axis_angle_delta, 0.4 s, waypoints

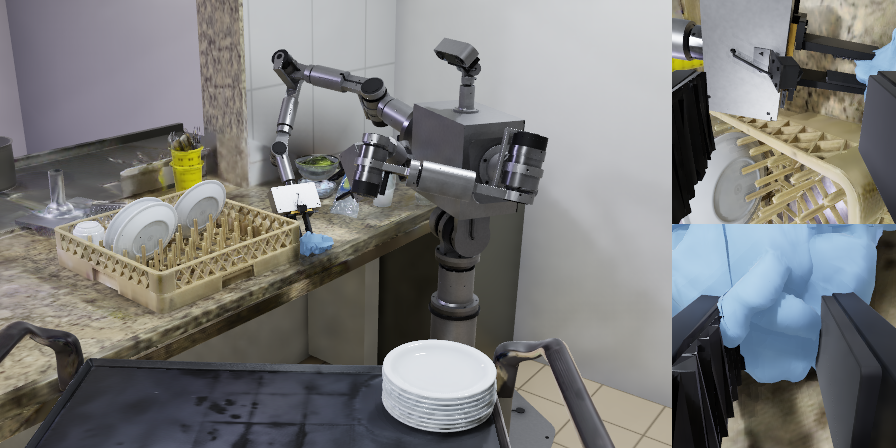R 294 -293 27, -7 64 -76, 99 11 0, 25. L 226 -191 203, 27 -78 -56, -18 53 -83, 50. Camera 928 1741 844, -32 -88 -34, -94 34 0

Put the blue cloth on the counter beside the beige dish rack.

right position: -0.3 -0.2 1.0; gripper: 0.0
left position: 0.0 0.0 0.0; rotation: 0.35 0.91 0.21 0.1; gripper: 5.0
